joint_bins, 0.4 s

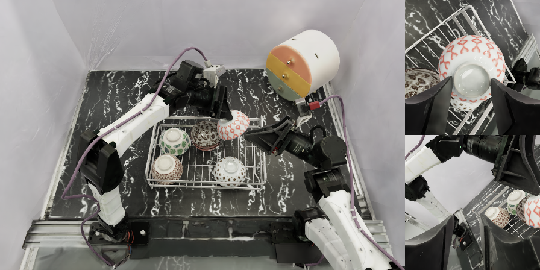R joints 12 37 29 24 -47 53, 195 -115 331, 49 85 18, 71 -28 -65, 35. L joints -37 104 95 -33 29 -20, 330 -51 236, 25 -79 -57, -59 -59 56, 49. Camera -194 8 960, 52 2 -85, 0 -100 -2

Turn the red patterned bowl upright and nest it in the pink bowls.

128 128 128 128 128 128 106 151 96 66 189 144 67 106
